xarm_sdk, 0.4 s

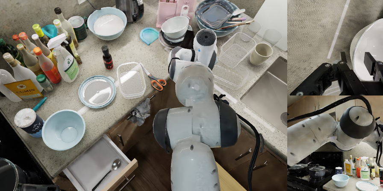R 495 -683 65, 18 -43 -88, 33 -82 47, 37. Camera 173 30 1000, 34 -32 -88, -68 -73 0
arm.set_servo_cartesian([495.3, -682.8, 64.7, 152.1, 0.1, 22.1])
arm.set_gripper_position(355)

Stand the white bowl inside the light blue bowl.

arm.set_servo_cartesian([493.6, -680.9, 65.0, 152.3, 0.1, 22.1])
arm.set_gripper_position(348)
